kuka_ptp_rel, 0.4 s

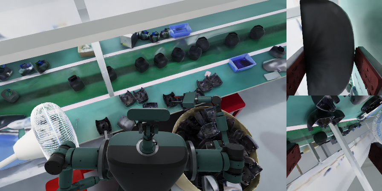R joints 148 -79 76 83 77 -80 -26, 448 -206 189, 16 91 -39, -80 35 49, 70. L joints -67 -81 143 -90 129 81 -18, 226 296 57, 97 24 -4, -9 20 -97, 44. Camera -103 18 1305, 46 0 -89, 2 -100 0

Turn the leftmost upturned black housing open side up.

R: GRIP(69.6)
L: PTP_REL {A1 0.55, A2 -1.57, A3 -1.18, A4 1.67, A5 0.70, A6 -0.04, A7 -12.99}
L: GRIP(0.0)
